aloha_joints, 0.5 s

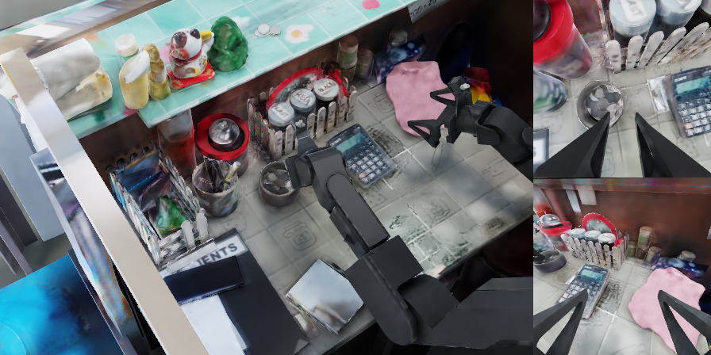R joints 1 4 -1 -113 -4 0 42, 448 -222 130, 94 1 -35, 1 -100 1, 99. L joints 39 -2 -22 68 18 -13 -70, 591 41 84, 47 -31 -83, -55 -84 0, 36. Camera 155 756 1267, 34 -46 -82, -81 -59 0
[0.678, -0.030, -0.381, 1.185, 0.317, -0.223, -1.219, 0.36, 0.015, 0.071, -0.021, -1.971, -0.074, 0.000, 0.740, 0.99]

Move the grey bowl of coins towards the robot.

[0.704, -0.002, -0.410, 1.043, 0.290, -0.226, -1.110, 0.36, 0.015, 0.071, -0.021, -1.971, -0.074, 0.000, 0.740, 1.00]
